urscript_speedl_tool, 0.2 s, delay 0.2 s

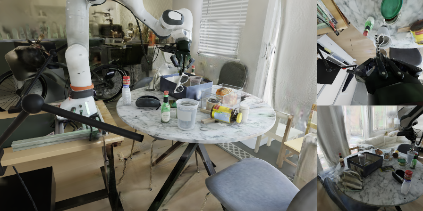R 118 222 1032, -7 84 -53, 97 19 17, 6. Camera 498, 0 36 93, 100 0 0

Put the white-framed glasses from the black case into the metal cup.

speedl(in_tool([-0.028, 0.014, 0.024, 0.00, -0.04, 0.16]), a=5)
rq_move(255)
